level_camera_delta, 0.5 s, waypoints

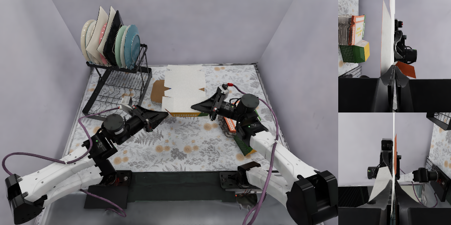R 86 557 361, -91 2 42, 1 100 -2, 2. L -31 548 326, 73 6 68, 3 -100 5, 0. Camera 849, -2 86 52, 100 2 0

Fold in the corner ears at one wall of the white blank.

R500500500500500500498 L502488499502501494500
